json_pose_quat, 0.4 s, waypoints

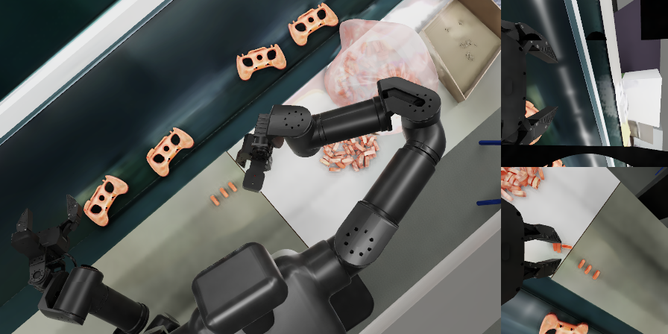R 262 -162 38, -16 18 -97, 73 68 1, 44. L 480 359 111, 78 -17 -60, -23 -97 -3, 108. Camera 211 -120 1350, 4 -2 -100, -54 -84 0
{"right": {"position": [0.262, -0.162, 0.038], "rotation": [0.111, -0.395, -0.910, -0.051], "gripper": 0.044}, "left": {"position": [0.480, 0.359, 0.111], "rotation": [0.040, 0.887, -0.111, 0.447], "gripper": 0.108}}

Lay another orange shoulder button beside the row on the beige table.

{"right": {"position": [0.265, -0.183, 0.032], "rotation": [0.000, -0.330, -0.944, -0.002]}}
